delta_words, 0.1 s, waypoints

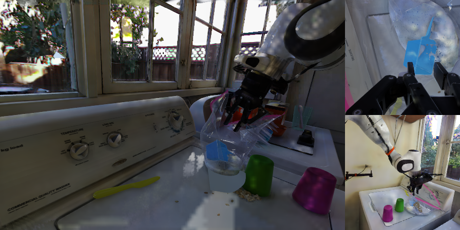R 200 155 506, -33 94 10, 65 30 -70, 35. Camera 301, 2 26 97, 100 -7 0

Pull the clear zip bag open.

R left 12 down 21 away 5 tipnear 1 cw 1 open 1
